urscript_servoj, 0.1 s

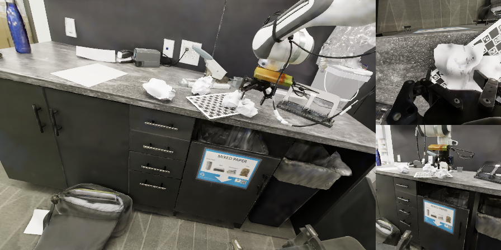R joints -11 32 3 -93 -1 134 12, 715 -105 63, 13 -1 -99, 35 94 4, 88. Camera 32 367 358, 82 -24 -52, -18 -97 18
servoj([-0.1904, 0.5567, 0.0457, -1.6300, -0.0219, 2.3403, 0.2162])
rq_move(0)

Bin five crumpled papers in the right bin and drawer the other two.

servoj([-0.1908, 0.5933, 0.0463, -1.6230, -0.0248, 2.3970, 0.2085])
